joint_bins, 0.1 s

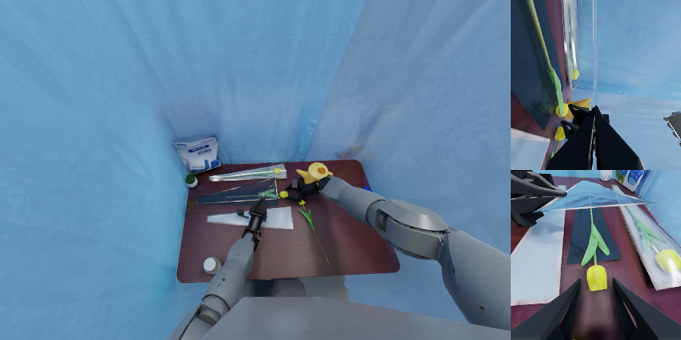R joints -42 -22 90 30 -37 31 45, 571 -105 33, 8 80 -60, 100 -6 6, 50. L joints -2 1 -22 -50 101 7 48, 514 28 85, 95 -31 9, -2 23 97, 0. Torso joints -76. Base. Head 0 60. Camera 161 59 965, 51 0 -86, 0 -100 -1

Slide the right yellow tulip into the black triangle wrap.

128 130 128 124 128 129 128 141 128 128 128 128 128 128 128 0 128 128 128 128 128 128
